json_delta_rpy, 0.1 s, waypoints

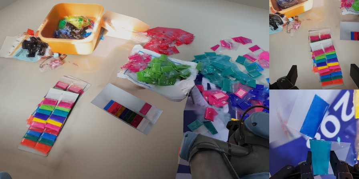R 551 -377 15, 0 0 -100, 3 -100 0, 33. L 373 373 437, 50 3 -87, 0 -100 -4, 88. Camera 196 -186 770, 55 27 -79, 44 -90 0

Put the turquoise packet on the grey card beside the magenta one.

{"right": {"position": {"x": 4.5, "y": 13.4, "z": 50.0}, "rotation": {"roll": 0.0, "pitch": 0.2, "yaw": -5.9}, "grip": 0.00}}
